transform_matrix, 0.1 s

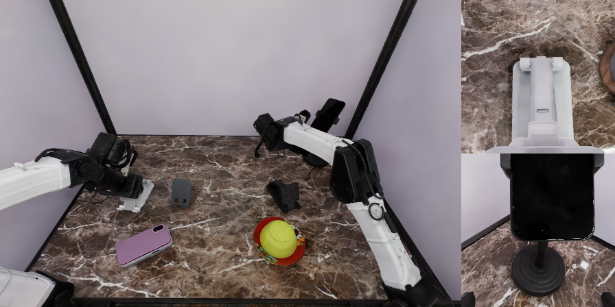R 531 -277 154, 55 -77 -32, -79 -61 10, 94. L 308 315 116, 48 -4 -88, -12 -99 -1, 65. Camera -144 5 660, 76 0 -65, 0 -100 1
right matrix: 0.273 -0.788 0.552 0.531 -0.200 -0.608 -0.769 -0.277 0.941 0.100 -0.324 0.154; gripper: 0.094
left matrix: 0.871 -0.115 0.478 0.308 -0.108 -0.993 -0.042 0.315 0.480 -0.015 -0.877 0.116; gripper: 0.065

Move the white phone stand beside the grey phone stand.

right matrix: 0.249 -0.801 0.544 0.529 -0.174 -0.589 -0.789 -0.282 0.953 0.102 -0.286 0.164; gripper: 0.095
left matrix: 0.853 -0.031 0.521 0.335 -0.026 -1.000 -0.017 0.330 0.522 0.001 -0.853 0.100; gripper: 0.024
